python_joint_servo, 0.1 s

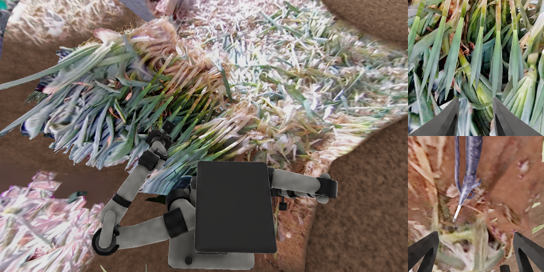R joints 4 110 -57 -121 -104 1 -6, 149 -401 184, 24 3 -97, -4 100 2, 73. L joints -136 108 -104 -142 83 53 6, 275 243 663, 79 -2 -61, -33 -85 -41, 33. Camera -199 39 1558, 46 1 -89, 3 -100 0
right.servo_j([0.076, 1.919, -0.993, -2.108, -1.807, 0.010, -0.110])
right.gripper.move(0.073)
left.servo_j([-2.378, 1.880, -1.811, -2.486, 1.442, 0.923, 0.100])
left.gripper.move(0.033)

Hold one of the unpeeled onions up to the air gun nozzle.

right.servo_j([0.096, 1.871, -0.963, -2.068, -1.788, -0.042, -0.117])
right.gripper.move(0.090)
left.gripper.move(0.034)
